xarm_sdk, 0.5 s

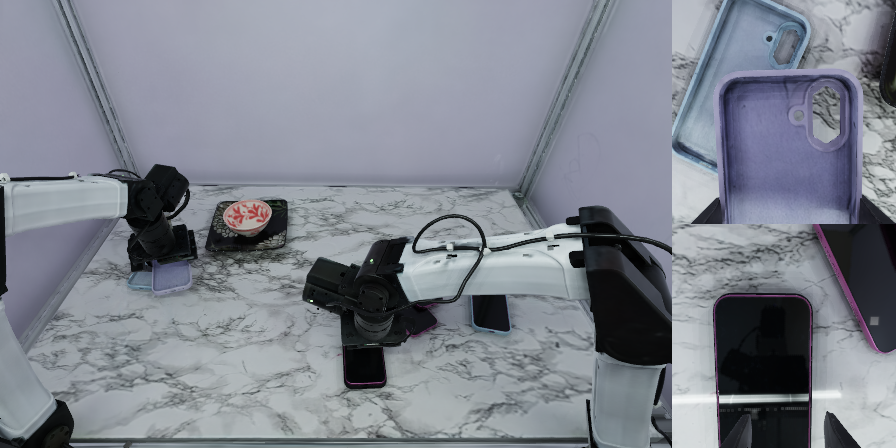R 201 -74 64, 35 -7 -93, 1 -100 8, 41. L 370 339 69, 32 13 -94, 33 -95 -2, 74. Camera -180 -1 645, 76 -1 -65, 0 -100 1
right.set_servo_cartesian([200.7, -73.7, 63.5, 175.0, -20.7, 2.5])
right.set_gripper_position(370)
left.set_servo_cartesian([370.2, 338.8, 69.5, -178.8, -20.1, 18.6])
left.set_gripper_position(670)

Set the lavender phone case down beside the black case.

right.set_servo_cartesian([202.0, -63.5, 35.6, 177.4, -21.4, 1.7])
right.set_gripper_position(253)
left.set_gripper_position(579)
